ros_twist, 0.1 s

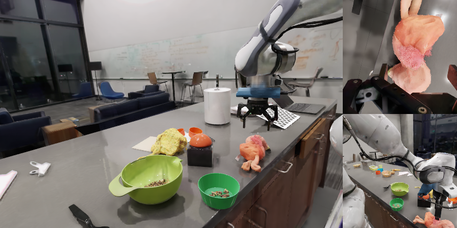R 363 -240 122, 0 1 -100, 95 32 0, 86. Camera 34 493 401, 73 -63 -26, -67 -74 -6

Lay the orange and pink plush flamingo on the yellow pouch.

twist: {linear: {x: 0.003, y: -0.005, z: 0.000}, angular: {x: 0.00, y: 0.00, z: 0.00}}
gripper: {position: 0.087}
